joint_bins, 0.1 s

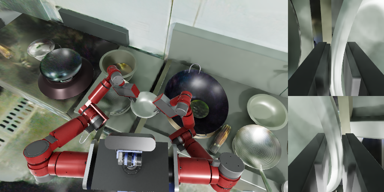R joints 154 -117 67 90 39 -129 -84, 361 -115 256, 7 47 -88, -46 -77 -44, 10. L joints -150 -120 120 -59 -39 109 -39, 435 45 256, -16 -39 -91, -31 -85 42, 10. Camera -84 -39 1231, 49 1 -87, 5 -100 1

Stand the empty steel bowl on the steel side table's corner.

127 128 127 129 127 128 128 114 128 128 128 129 128 128 131 0
